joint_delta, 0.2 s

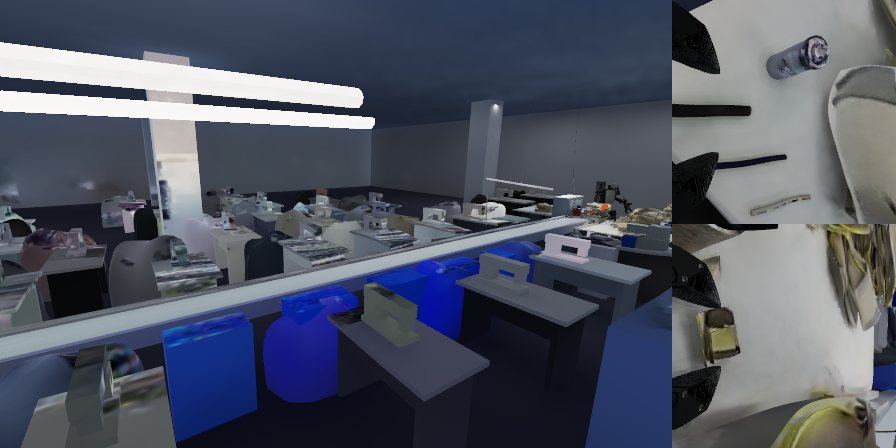R joints -19 -22 22 -62 -52 -8 -60, 530 -502 28, 45 -76 -46, -86 -51 0, 60. L joints 66 22 43 -125 20 24 -39, 173 455 72, 58 -21 -78, -34 -94 0, 78. Camera 5517 -7418 1355, -95 23 -21, 23 97 0

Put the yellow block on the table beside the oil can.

R535479504400496526447459 L500500500500500500500501
